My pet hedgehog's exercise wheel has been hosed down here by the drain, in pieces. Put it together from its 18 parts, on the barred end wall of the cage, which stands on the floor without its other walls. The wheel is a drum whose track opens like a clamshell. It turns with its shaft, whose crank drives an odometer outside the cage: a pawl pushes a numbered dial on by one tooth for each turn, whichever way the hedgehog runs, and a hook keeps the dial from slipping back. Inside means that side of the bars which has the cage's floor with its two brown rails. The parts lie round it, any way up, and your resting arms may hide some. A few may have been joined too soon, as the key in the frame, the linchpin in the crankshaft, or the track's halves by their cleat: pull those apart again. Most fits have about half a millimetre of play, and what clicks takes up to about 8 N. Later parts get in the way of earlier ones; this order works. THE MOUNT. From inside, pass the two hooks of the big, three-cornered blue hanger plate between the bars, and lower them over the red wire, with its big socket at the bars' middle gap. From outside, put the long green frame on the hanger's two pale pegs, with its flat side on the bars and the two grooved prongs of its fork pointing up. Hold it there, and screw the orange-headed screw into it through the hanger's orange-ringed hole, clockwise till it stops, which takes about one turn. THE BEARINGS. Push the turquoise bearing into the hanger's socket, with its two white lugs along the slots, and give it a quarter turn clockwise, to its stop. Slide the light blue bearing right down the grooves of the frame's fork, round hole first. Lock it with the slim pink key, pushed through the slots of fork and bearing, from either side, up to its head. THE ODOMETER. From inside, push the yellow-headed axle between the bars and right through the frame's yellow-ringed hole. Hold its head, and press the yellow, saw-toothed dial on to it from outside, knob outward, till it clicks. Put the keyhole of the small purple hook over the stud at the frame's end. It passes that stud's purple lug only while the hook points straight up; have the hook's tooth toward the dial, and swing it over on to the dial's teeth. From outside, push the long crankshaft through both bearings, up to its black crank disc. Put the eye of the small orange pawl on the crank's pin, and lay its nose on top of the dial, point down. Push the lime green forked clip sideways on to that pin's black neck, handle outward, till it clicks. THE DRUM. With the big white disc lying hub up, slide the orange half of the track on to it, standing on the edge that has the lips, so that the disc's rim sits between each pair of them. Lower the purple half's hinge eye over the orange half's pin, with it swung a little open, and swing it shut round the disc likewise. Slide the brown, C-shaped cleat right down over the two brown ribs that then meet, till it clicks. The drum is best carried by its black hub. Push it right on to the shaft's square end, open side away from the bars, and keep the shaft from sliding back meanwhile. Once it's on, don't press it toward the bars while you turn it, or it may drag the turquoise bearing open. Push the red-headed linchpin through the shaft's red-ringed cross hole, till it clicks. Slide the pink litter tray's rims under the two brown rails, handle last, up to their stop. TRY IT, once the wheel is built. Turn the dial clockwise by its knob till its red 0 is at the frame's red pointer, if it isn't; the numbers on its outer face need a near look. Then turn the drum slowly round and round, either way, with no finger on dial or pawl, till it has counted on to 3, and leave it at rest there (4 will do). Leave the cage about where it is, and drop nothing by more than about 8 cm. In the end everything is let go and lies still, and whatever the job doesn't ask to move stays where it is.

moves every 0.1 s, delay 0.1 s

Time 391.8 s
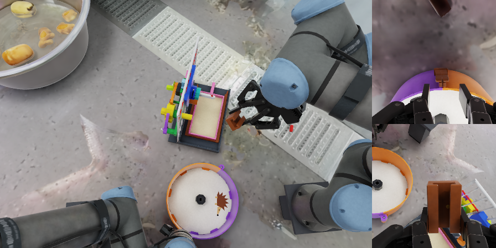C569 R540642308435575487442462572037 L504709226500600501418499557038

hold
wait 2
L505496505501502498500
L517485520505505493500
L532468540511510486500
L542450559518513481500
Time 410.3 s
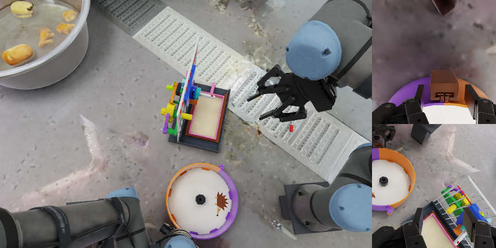C569 R550630310436575487441463572051 L504716226499600501416499555051

L499472499
L500485500
L500496500
hold
hold
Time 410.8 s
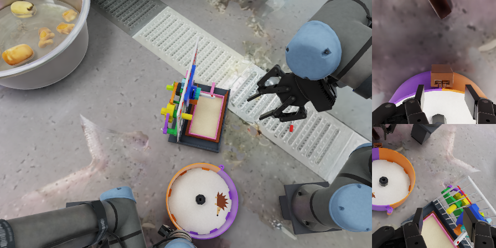C569 R550630310436575487441463572051 L504709226499600501416499555051

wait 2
L500500503500499500500
L499500510500496501500
L497500522500491502500
L494500534500486503500
L491499544499481503500
L485499550499478503500
L479499554498475504500
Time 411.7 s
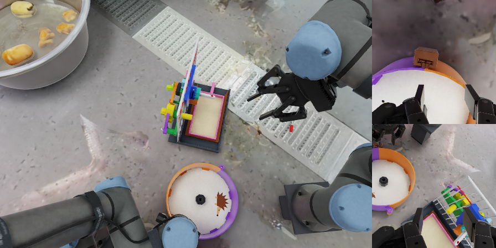C569 R550630310436575487441463572051 L500709241495600499406496535051

L473499555498473504500
L468499555497471505500
L463499552497470504500
L458499548496470504500
L456499542497470503500
